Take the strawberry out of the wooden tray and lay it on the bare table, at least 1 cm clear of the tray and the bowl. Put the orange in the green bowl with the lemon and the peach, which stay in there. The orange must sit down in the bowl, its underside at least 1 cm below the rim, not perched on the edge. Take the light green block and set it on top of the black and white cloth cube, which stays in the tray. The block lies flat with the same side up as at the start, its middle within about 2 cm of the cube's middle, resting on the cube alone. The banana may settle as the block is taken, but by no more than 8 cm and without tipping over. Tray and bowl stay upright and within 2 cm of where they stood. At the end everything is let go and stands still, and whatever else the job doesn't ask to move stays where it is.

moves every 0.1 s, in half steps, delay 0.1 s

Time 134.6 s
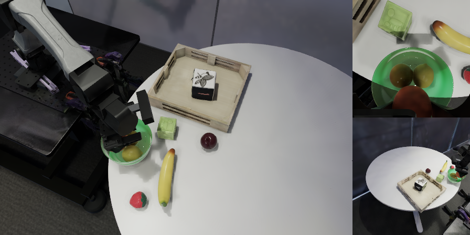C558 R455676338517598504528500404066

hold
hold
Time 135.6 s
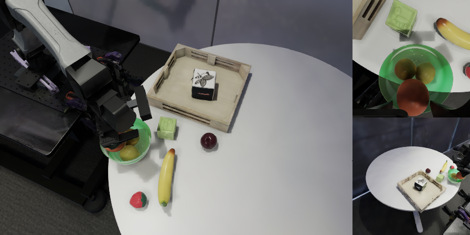C558 R455664338518598503526498404075

R556388534482554473500
R547426541488568474500
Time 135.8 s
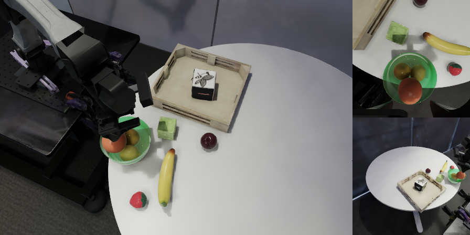C558 R460655340523597496517492402075

R543444539488576474500
R535454539492582475500
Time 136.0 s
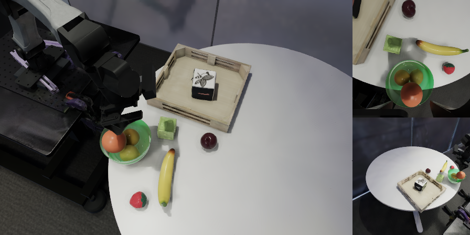C558 R464652342528595488500487401075

R533460537492584473500
R537464538490584472500
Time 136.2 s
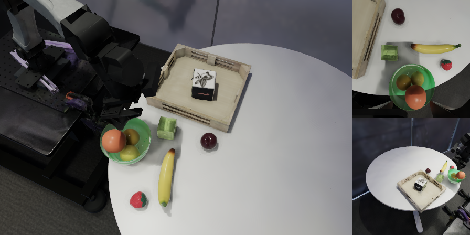C558 R467651345530593480481485403075

R537466540490584472500
R541482540490584474500
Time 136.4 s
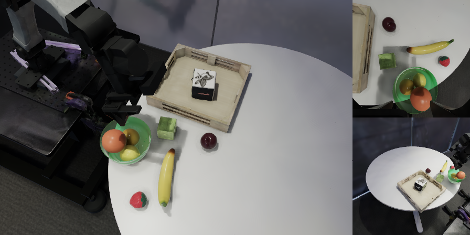C558 R470651348529591472463484409075

R541498538491584477500
R540514534491584478500
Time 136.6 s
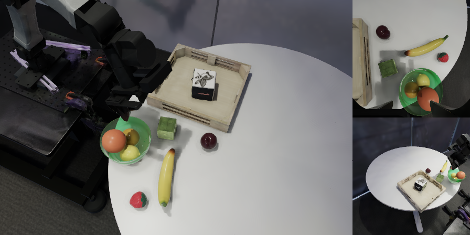C558 R473652351527589464446483418075

R540528530489586480500
R542534530489586480500
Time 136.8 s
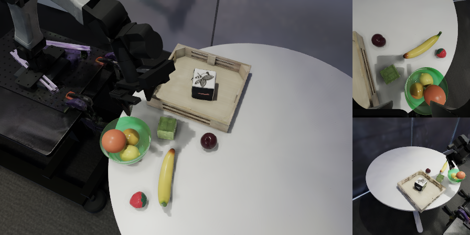C558 R476652354523587456430483430075

R544530531487584480500
R549512525484584473500
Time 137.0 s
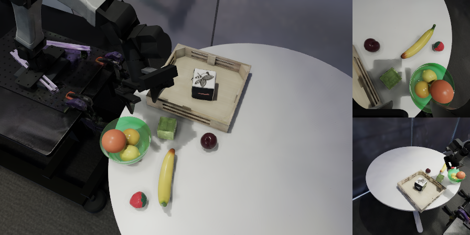C558 R477659358513587452419481445075

R562496519477584466500
R566494516475584462500
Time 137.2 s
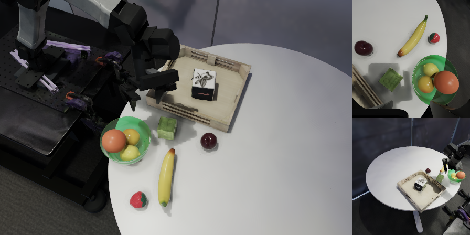C558 R480660361504583444407482467075

R566502518475582462500
R570526518475580464500
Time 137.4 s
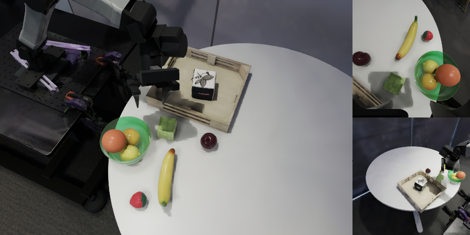C558 R483661362498581441403483481075

R576542517475576462500
R570554506479558465500
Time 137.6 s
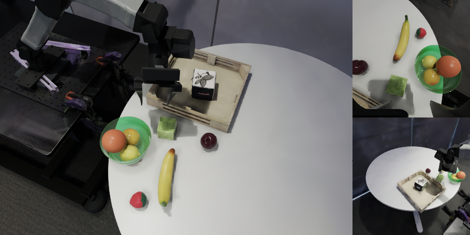C558 R487666364490577437401486499075

R557554498484538469500
R538536491489522476500
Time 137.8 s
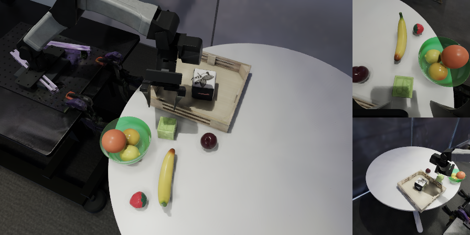C558 R490673365486575436401491511075

R530522490493512481500
R523506493496508485500
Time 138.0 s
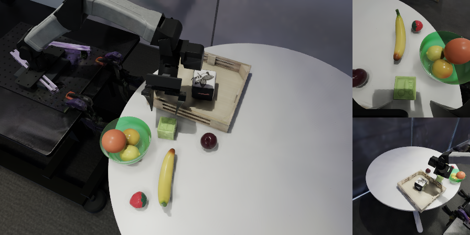C558 R492675364488574434401496514075

R510504499497506493500
R508504503499504496500
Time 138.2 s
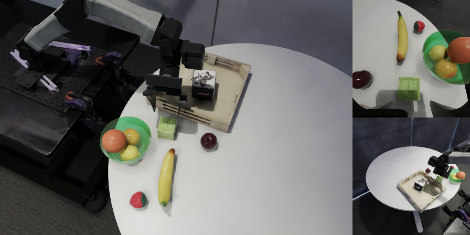C558 R493675363488574434401497514075

R510504503499504494500
R510502503499502494500
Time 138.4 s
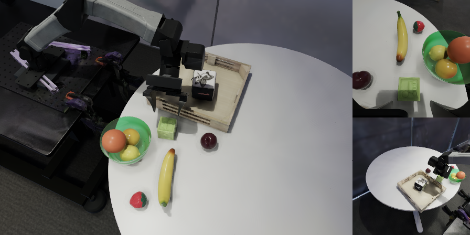C558 R493675363488574434401497515075

R507502505
R507502505
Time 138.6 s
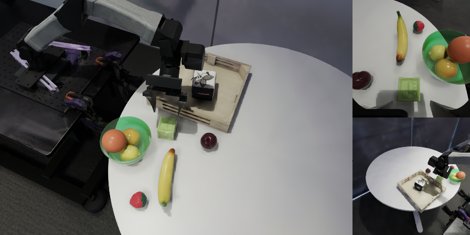C558 R493675363488574434401498515075

R504502503
hold
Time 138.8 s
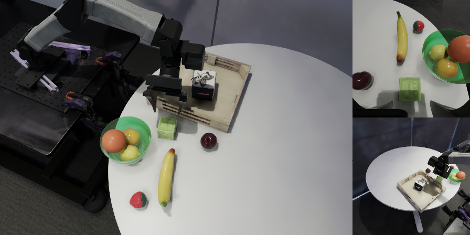C558 R493675363489574434401499516075

hold
hold
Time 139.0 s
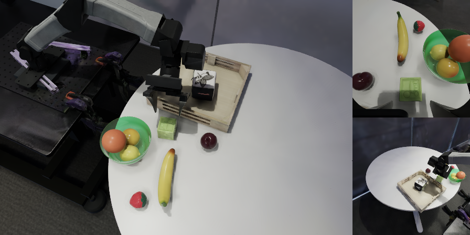C558 R494675363489574434401500516075

hold
hold
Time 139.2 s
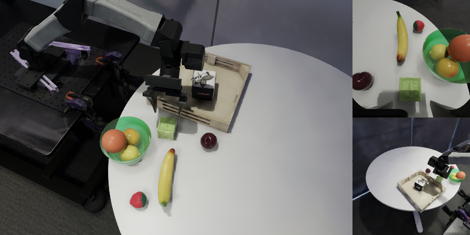C558 R493676363489574434401499516075

hold
hold
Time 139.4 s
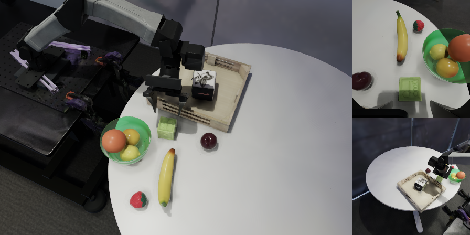C558 R493676363489574434401499516075

hold
R501514490
R503532478
R498550469
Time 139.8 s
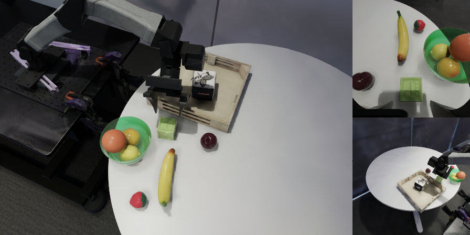C558 R495677363491574433401503516075

R487568462503498507500
R479566465505498511500
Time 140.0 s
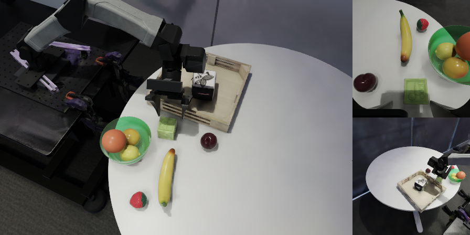C558 R496680360493574433402505517075

R477556475504498513500
R487534490505496509500
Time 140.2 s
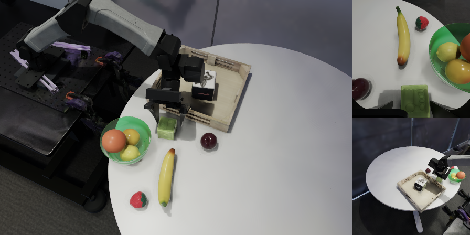C558 R494686356490574433402502518075

R494520499503496507500
R496512501503496507500
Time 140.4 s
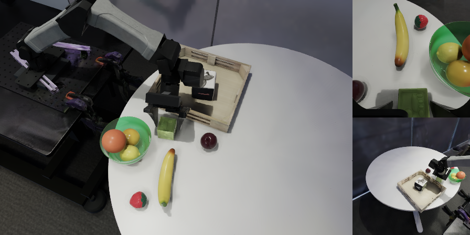C558 R494686356490574433402502517075

R496512501503496505500
R496512501503496505500
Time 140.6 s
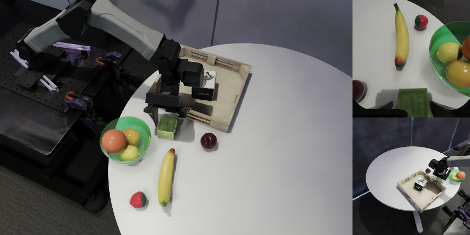C558 R494686356490574433402502517075

R496512501503496505500
R496510501503498505500
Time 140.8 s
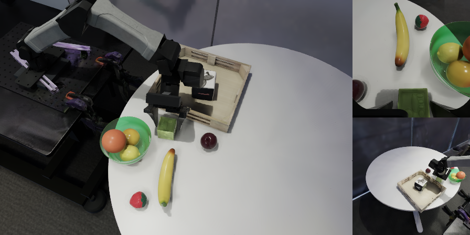C558 R494687356490574433401501516075

R496508501
R498506500
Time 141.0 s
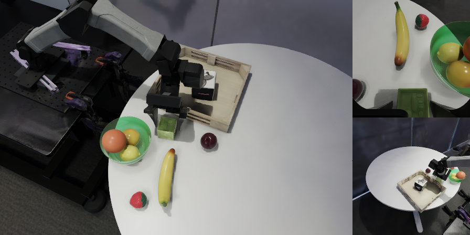C558 R493688357489574434401500516075

hold
R500496498
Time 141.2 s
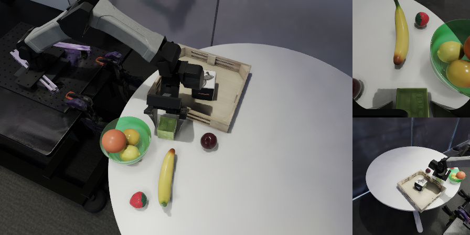C558 R493688357489574434401500516075

R502496500
R502496500
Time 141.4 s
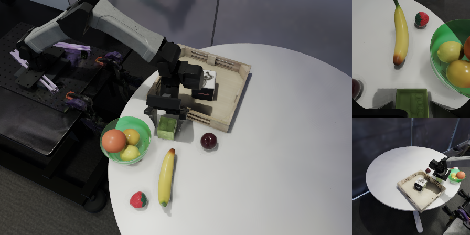C558 R493688357489574434401499516075

R504494499
R504496501
R504494499
R504494499
R504496499
R504496499498500498460
R504496499498500498460
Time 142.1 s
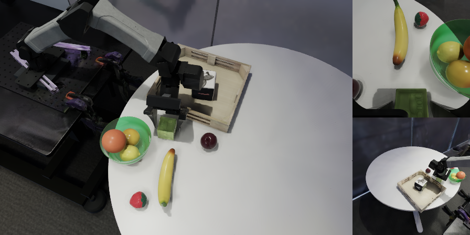C558 R493688357489574434401499516060

R502496500500500500460
R502496500500500500460
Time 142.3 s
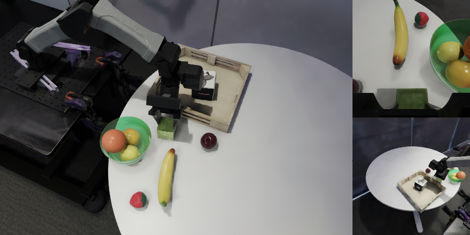C558 R493688356489574434401499516042

R512470498499500496460
R523448495499500496460
